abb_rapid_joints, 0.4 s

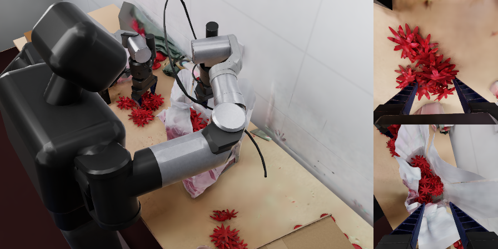R joints -93 -32 58 -74 -78 86 -103, 480 4 269, 20 22 -96, 95 -28 13, 64. L joints -54 60 -63 -61 85 64 -34, 417 367 29, 0 0 -100, 94 35 0, 84. Camera -114 -619 1141, 40 52 -75, 80 -61 0
T_ROB_R: MoveAbsJ [-92.6,-31.9,57.6,-73.5,-77.9,86.3,-103.3], vmax, fine, tool0;
T_ROB_R: g_MoveTo 63.8;
T_ROB_L: MoveAbsJ [-54.2,59.8,-62.8,-61.4,85.1,63.9,-33.6], vmax, fine, tool0;
T_ROB_L: g_MoveTo 84.1;

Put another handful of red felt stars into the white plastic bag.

T_ROB_R: g_MoveTo 64.1;
T_ROB_L: MoveAbsJ [-53.9,58.4,-63.0,-59.6,84.9,63.2,-32.8], vmax, fine, tool0;
T_ROB_L: g_MoveTo 83.8;
